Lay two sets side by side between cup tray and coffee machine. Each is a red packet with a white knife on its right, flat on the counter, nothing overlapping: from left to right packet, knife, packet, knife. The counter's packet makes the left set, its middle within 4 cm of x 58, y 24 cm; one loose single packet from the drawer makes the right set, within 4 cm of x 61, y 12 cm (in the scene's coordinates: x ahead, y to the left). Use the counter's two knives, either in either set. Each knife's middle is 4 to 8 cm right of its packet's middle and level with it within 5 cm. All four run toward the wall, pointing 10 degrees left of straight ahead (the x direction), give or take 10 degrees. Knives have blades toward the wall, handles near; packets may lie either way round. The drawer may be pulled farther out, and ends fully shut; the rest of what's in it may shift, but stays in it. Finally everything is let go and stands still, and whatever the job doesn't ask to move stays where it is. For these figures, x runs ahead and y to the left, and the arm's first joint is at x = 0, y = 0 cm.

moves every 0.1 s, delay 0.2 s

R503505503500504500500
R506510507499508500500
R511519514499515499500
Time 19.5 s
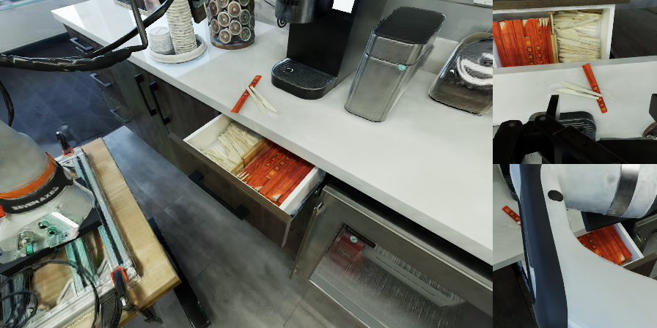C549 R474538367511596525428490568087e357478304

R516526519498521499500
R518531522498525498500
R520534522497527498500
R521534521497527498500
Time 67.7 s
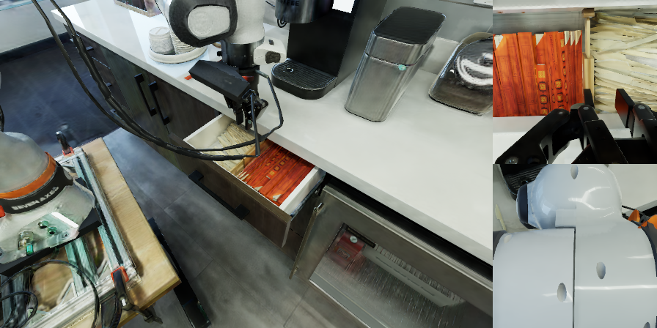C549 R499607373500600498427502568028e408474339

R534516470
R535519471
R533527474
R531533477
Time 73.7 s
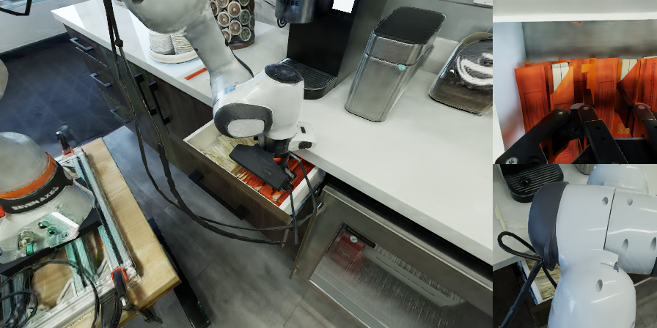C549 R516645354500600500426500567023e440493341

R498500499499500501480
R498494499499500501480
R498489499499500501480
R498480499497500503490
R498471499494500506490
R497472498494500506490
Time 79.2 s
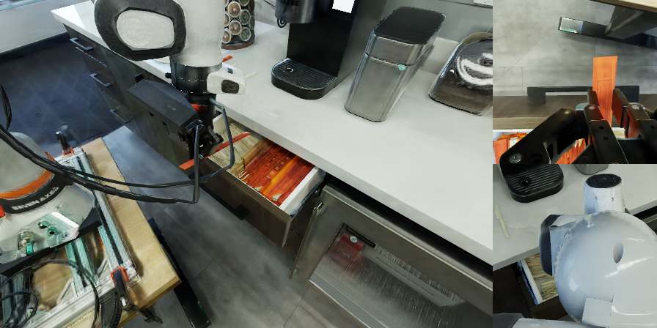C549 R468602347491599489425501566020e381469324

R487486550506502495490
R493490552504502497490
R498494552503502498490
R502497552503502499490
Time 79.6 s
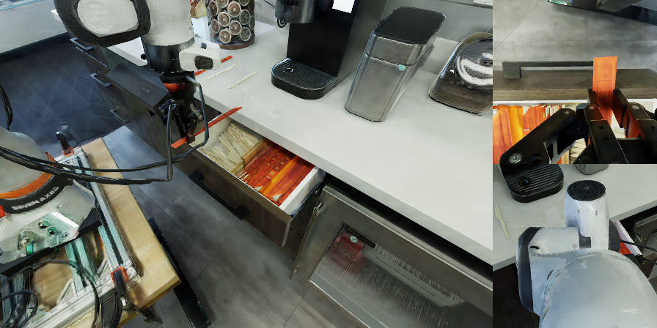C549 R463598361497600495425501566020e373470321

R506499552
R510501553
R513502555
R514503556
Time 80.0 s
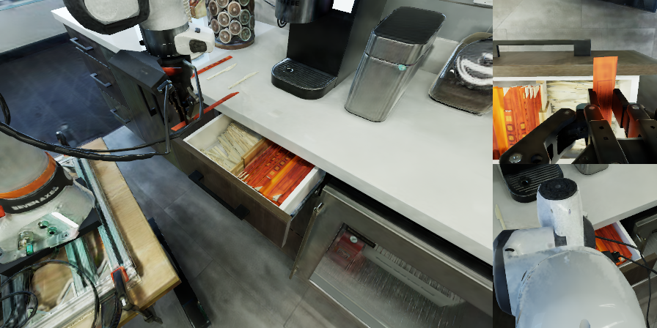C549 R462598374500600497425502566020e376470323

R514504557
R514504558
R513505558501502502490
R513505558
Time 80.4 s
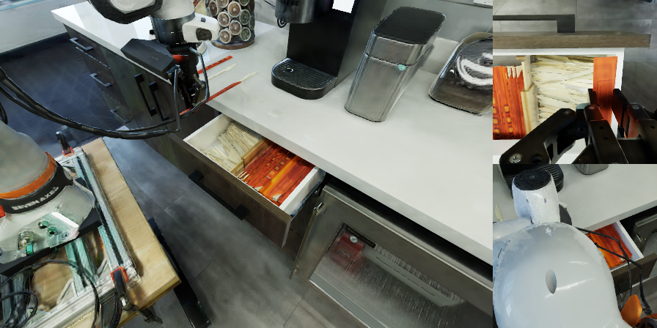C549 R464598386500600497425502566020e382469329

R512505559502502502490
R512505559
R512505559
R512506559501502502490
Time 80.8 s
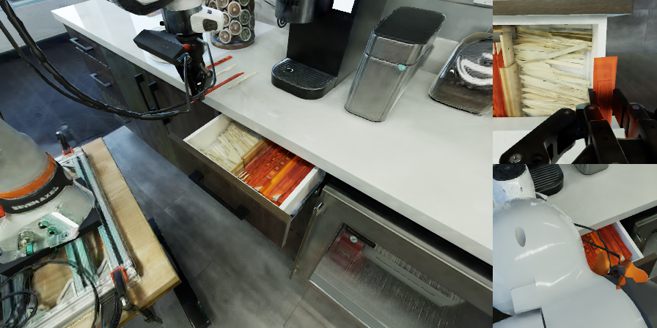C549 R466599401500600498425502567020e390470336

R512506560
R511507560501502502490
R511507559
R511507558501501501490
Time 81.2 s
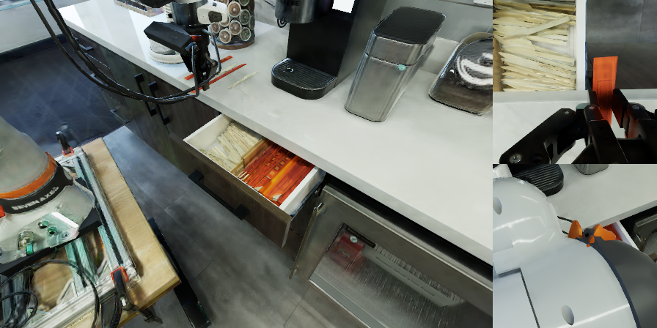C549 R467600415501600499426501567020e396471343

R511511554
R511514548
R511516540
R510519530
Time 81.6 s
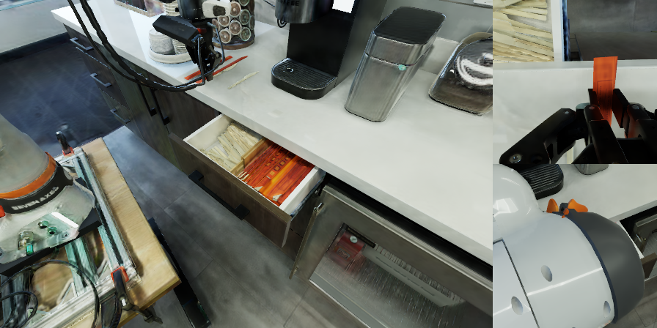C549 R468601429501600500426500567020e402474350

R509520523
R508519518
R507517515
R506514513
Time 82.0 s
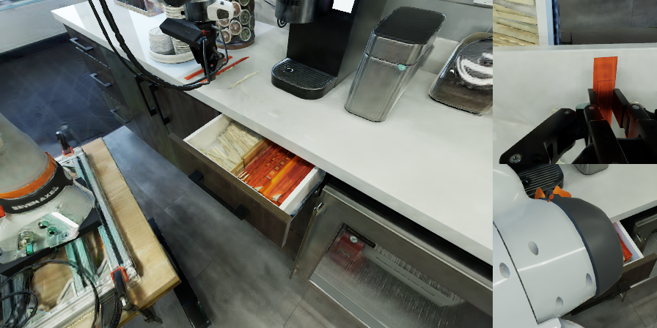C549 R469606435500600500426500567020e407477355

R506512512
R505511511
R505512510
R505512509
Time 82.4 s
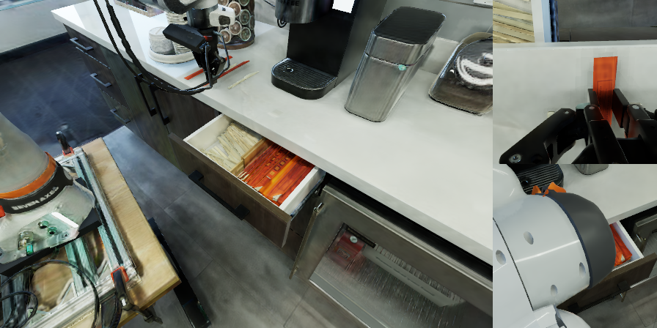C549 R470610436500600500426500567020e409478358

R505509509
R505506508
R505504508
R505503508
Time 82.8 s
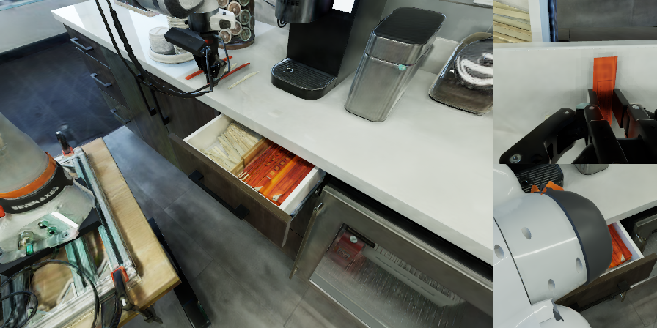C549 R470612436500600500426500567020e410479359

R505502508
R504503507
R502503505
R501502502
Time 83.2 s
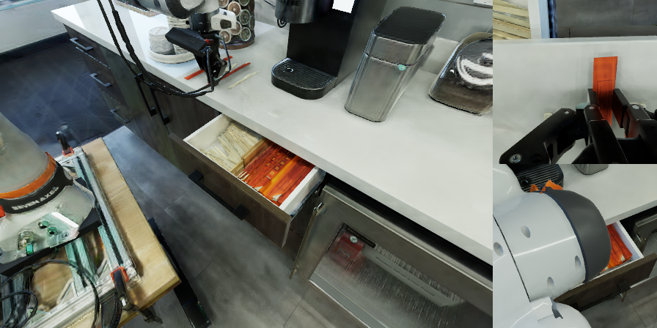C549 R471612438500600500426500568020e411480359

hold
R499500498
R498499498
R498499497
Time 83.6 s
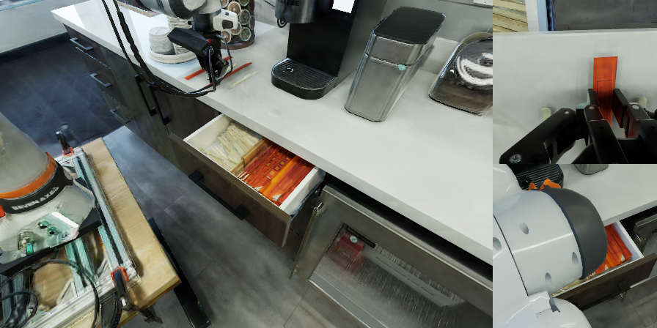C549 R471613439500600500426500568020e411480360

R498499498
R498499498
R498499498
R499499498
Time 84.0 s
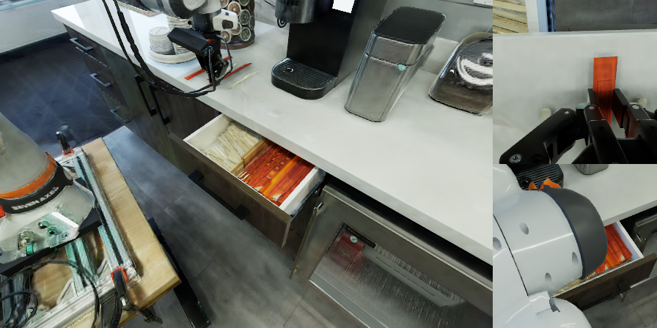C549 R471613439500600500426500568020e412480360

hold
R499498499500500500516
R499497499500500500516
R499490499500500500516
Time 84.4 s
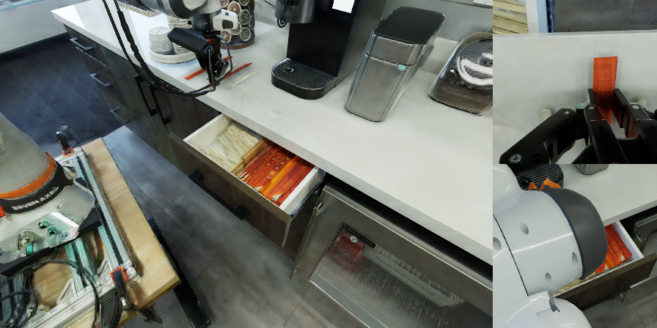C549 R471613439500600500426500568020e411480360

R500483499501500500509
R500477491
R501473483
R500475470
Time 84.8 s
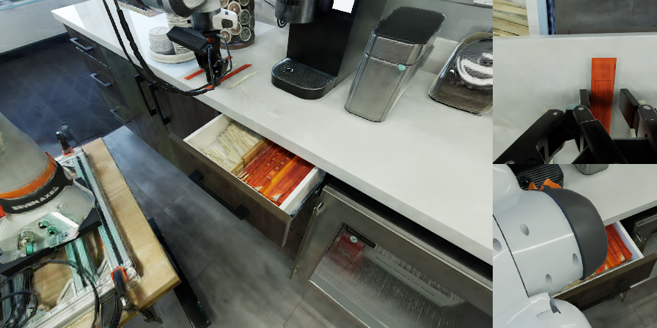C549 R471610438500600499426501568036e410479358

R499479458
R497487450
R495493446
R494497446
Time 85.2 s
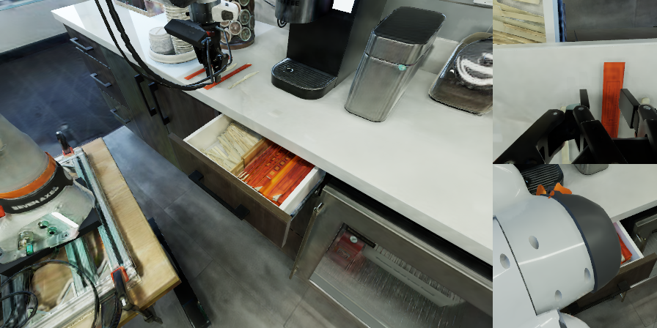C549 R472605428500600497427502569036e406476353

R494499447503498500500
R495499449504498499500
R496499451505498499500
R496499451505498499464
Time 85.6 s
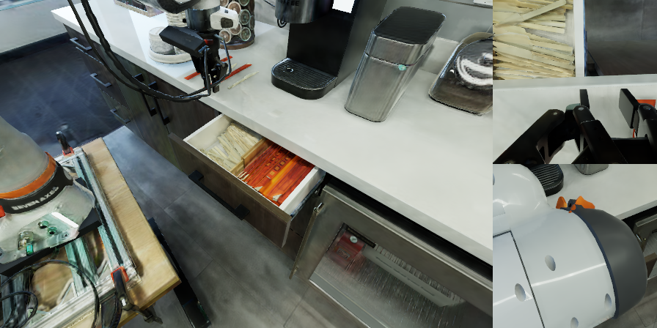C549 R472606414499600495427502568036e402473347

R497499451505498498464
R497500452505498498467
R497500452505498498477
R497500452505498498486
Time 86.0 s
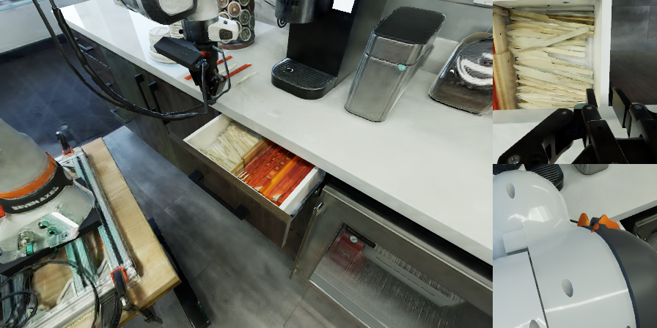C549 R471607400498600495427502568013e398471342

R498500452505498498500
R498499453505498498500
R499499453505498497500
R499499453505498497500
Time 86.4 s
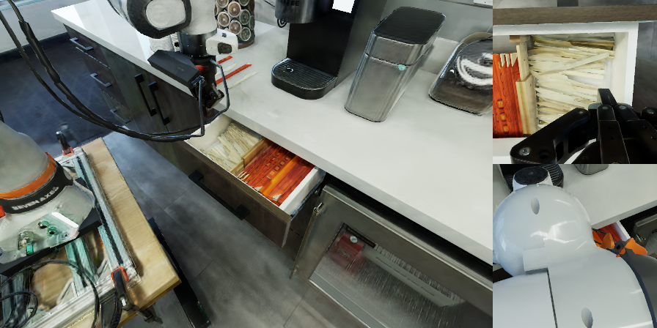C549 R471608384497600496426501568000e394470336

R499500453505498497500
R499500452504498496500
R500500452504498496500
R500500452503497496500
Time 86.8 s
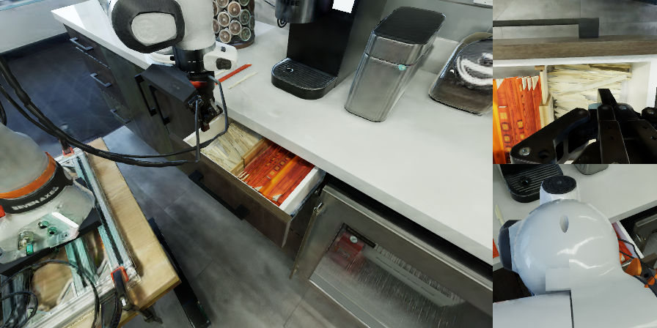C549 R471609371496600497427499568000e391469332

R500500452503497496500
R500500452503497496500
R500501453503497496500
R500504454503497495500
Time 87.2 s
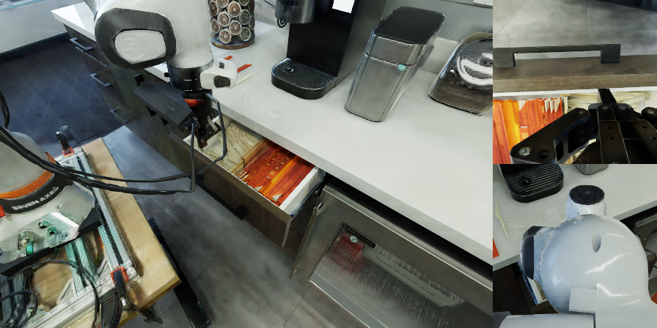C549 R471610357496600497427499568000e388469328

R501508455503497495500
R501517460503497496500
R501525464503497496500
R501535473503497496500
